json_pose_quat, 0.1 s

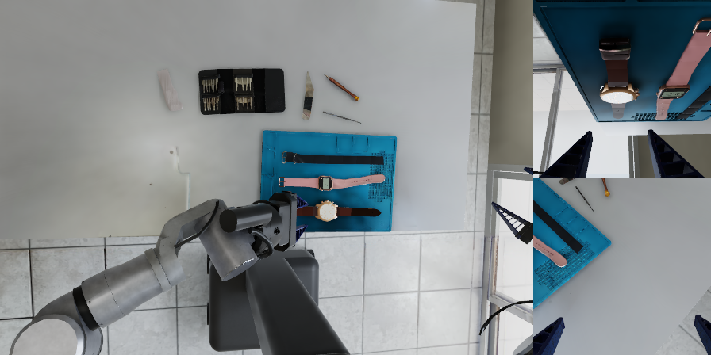R 383 -426 198, 52 52 -67, 71 -71 0, 103. L 310 0 81, -1 -65 -76, 100 -1 -1, 47. Camera 452 208 846, -7 -16 -99, 1 -99 16
{"right": {"position": [0.383, -0.426, 0.198], "rotation": [0.155, -0.845, -0.349, -0.375], "gripper": 0.103}, "left": {"position": [0.310, 0.000, 0.081], "rotation": [0.243, 0.666, 0.659, -0.250], "gripper": 0.047}}

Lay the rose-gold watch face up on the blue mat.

{"right": {"position": [0.383, -0.427, 0.197], "rotation": [0.154, -0.845, -0.349, -0.374]}, "left": {"position": [0.319, 0.005, 0.135], "rotation": [0.160, 0.697, 0.679, -0.166], "gripper": 0.066}}
